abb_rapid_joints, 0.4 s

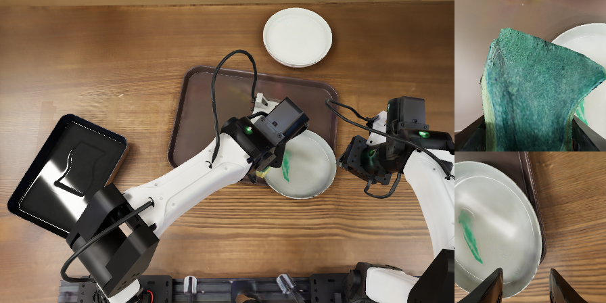R joints -8 81 51 -52 -17 18, 261 -234 98, 18 27 -95, -38 -87 -32, 33. L joints -49 105 81 -46 -12 -34, 299 -44 124, 36 -12 -92, -22 -97 4, 52. Camera 29 29 904, 31 0 -95, -1 -100 0
T_ROB_R: MoveAbsJ [-8.4,81.4,51.5,-51.9,-16.8,17.5], vmax, fine, tool0;
T_ROB_R: g_MoveTo 32.6;
T_ROB_L: MoveAbsJ [-49.5,105.4,80.6,-46.0,-11.7,-33.9], vmax, fine, tool0;
T_ROB_L: g_MoveTo 51.7;

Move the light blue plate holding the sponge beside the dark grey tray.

T_ROB_R: MoveAbsJ [-8.0,81.2,50.0,-51.1,-18.3,17.0], vmax, fine, tool0;
T_ROB_R: g_MoveTo 32.9;
T_ROB_L: MoveAbsJ [-49.4,105.7,80.3,-45.8,-10.9,-33.2], vmax, fine, tool0;
T_ROB_L: g_MoveTo 11.4;
